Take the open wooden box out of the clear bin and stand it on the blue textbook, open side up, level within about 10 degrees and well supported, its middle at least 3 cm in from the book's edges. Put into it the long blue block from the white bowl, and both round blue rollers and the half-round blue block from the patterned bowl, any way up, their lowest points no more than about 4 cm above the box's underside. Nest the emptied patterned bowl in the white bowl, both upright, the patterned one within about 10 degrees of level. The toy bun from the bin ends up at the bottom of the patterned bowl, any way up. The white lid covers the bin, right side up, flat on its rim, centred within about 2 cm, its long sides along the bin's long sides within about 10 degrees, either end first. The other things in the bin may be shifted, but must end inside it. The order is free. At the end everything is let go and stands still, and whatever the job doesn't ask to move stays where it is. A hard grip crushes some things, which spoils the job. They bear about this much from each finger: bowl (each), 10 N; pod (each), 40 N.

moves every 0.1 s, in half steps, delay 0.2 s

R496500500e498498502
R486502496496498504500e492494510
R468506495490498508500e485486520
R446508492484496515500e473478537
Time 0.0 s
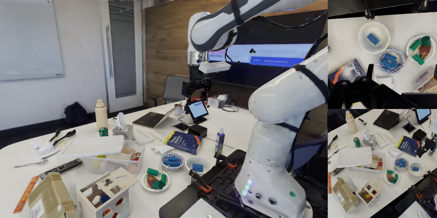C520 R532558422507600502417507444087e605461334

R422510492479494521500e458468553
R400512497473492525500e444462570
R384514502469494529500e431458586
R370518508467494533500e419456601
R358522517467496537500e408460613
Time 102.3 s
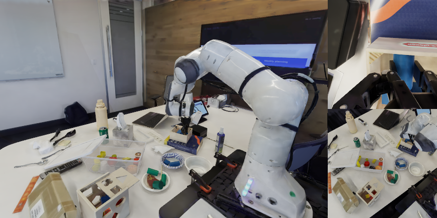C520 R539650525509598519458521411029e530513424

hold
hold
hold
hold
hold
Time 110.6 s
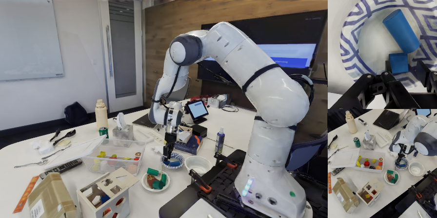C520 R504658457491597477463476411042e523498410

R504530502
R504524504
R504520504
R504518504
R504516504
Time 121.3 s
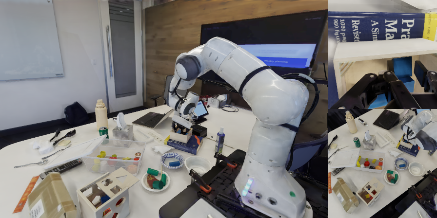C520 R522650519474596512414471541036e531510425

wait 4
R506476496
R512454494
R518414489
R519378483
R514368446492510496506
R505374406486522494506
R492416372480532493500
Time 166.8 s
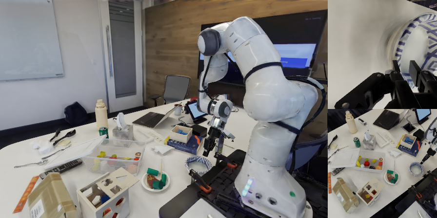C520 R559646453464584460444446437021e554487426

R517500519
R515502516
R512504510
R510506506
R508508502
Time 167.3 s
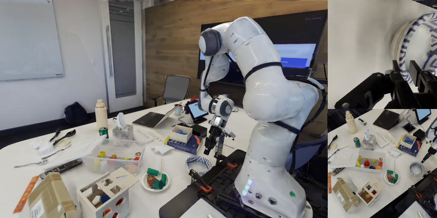C520 R561645456464585461444447437021e555487427

R506508502
R506508502
R506508504
R506510504
R504508502
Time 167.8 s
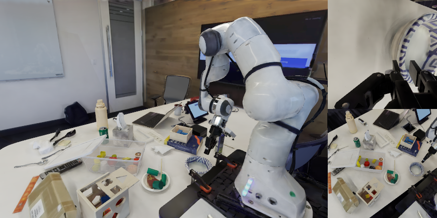C520 R561644456464584459445446437021e556488427

R502506500
hold
hold
R498496500
R498496500
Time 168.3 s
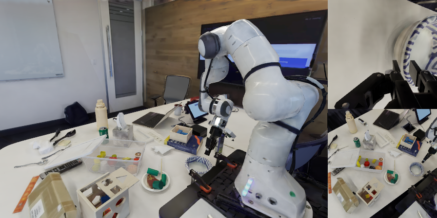C520 R562646456464583458446445437021e555490428

R498496500
R498496500
R498496500
R498496498
R498496498
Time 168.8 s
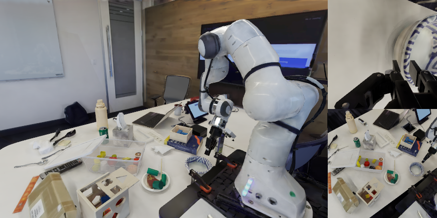C520 R562646457464583458445445437021e555490428

R498496498
R498496498
R498496498
R498496498
R498496498
R498496498
R498498496
R500498496
R500500496
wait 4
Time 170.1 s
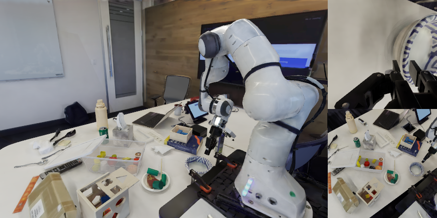C520 R562645457464583458445445437021e555489428

hold
R490472504502506496540
R480442509502512492540
R454440505502524486537
R430446500501532482527
R436466494501528484517
R428482490503532480508
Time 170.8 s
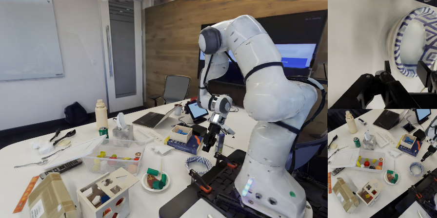C520 R558640457464584460439446442049e554485424

R426492492503538478500
R440498496503534482500
R432498496505536482500
R426496498505538480500
R438496502505534484500
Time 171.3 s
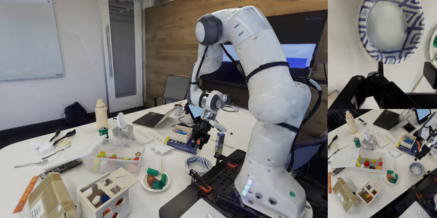C520 R543636455467588465424454455062e548478415

R430494500503536482500
R424494500503540480500
R438494502503534484500
R430494500505536482500
R424494500505538480500
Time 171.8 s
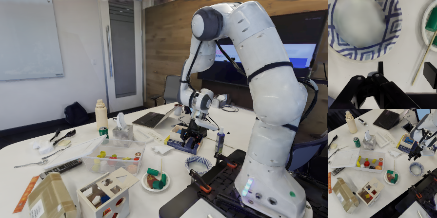C520 R530634453471591471411463472062e542476408

R436496502505534484500
R428496500505536482500
R424496500503540482500
R436498504503534484500
R428498506503534482500
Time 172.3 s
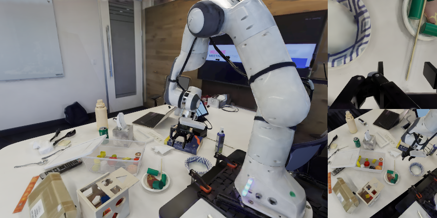C520 R516633451477594477404474491062e537474401

R424500508503536480500
R436500514503532482500
R430504514505532480500
R426508516505536478500
R441512518505530480500
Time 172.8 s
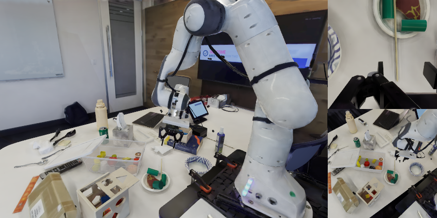C520 R502630448481596481402484512062e532474393

R431516518505532478500
R426520516503534476500
R437520520503530478500
R428522516501532478500
R422524514501534476500
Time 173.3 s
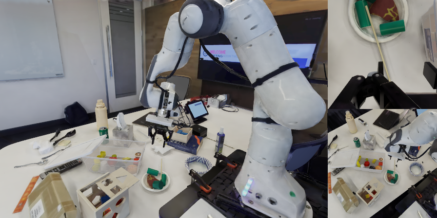C520 R488628447488598484406494532062e526476386

R434522516501530480500
R424524514501530478500
R420526513501534476500
R430526514501528478500
R422530514501530478500
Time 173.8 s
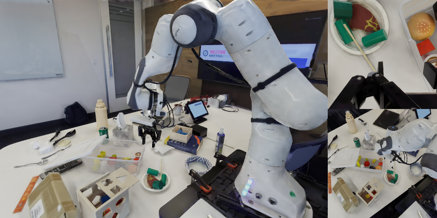C520 R475628445496599485414504551062e519482380

R418532513501532476500
R430532512501528478500
R424540510503528478500
R426546508501528478500
R430548506501526478500
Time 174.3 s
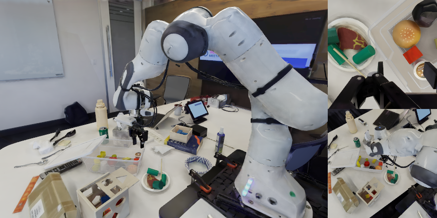C520 R461629444503599484428513568062e512490377

R450558508501516482500
R470564509502508486500
R486566506502504490500
R494562506500502492500
R492554502
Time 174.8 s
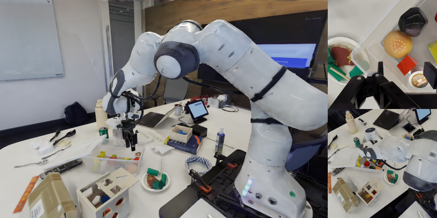C520 R452634443510598484439518577062e507500377

R490546500
R488544498
R488544496
R488544494496502500500
R488542496
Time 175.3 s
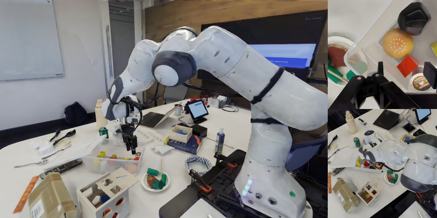C520 R453639444513598485441519578062e505505377

R486536498
R486532498
R486528498
R486528498
R486528498
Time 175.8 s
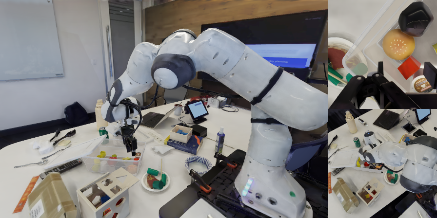C520 R453641444514598486441520578062e504507377

R490526500
R494520500
R498510500
hold
R498494498
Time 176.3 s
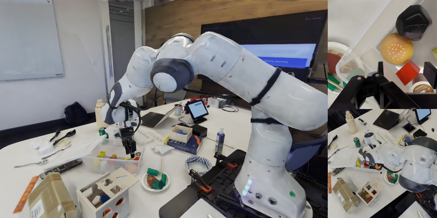C520 R451645444512598484442520579062e503510378

R500492498
R502494498
R504496500
R506496500
R504496500
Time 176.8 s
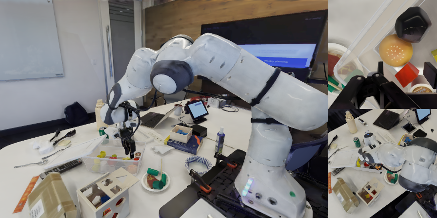C520 R451645443512598484441520578062e503511378

R504496498
R504496498
R504496498
R504496498
R504496498
R504496498
R504496496
R502496496
R502498496
hold
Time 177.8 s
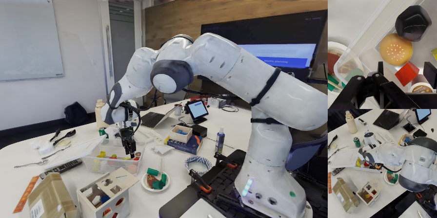C520 R451645444512598483441521578062e503510378

hold
hold
hold
hold
hold
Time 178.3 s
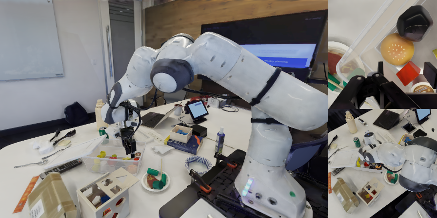C520 R451644443512598483441521578062e503510378

hold
R498500504
R500526502502500500510
R502552498502500500510
R504572498502500500507
R502584500
R500582504
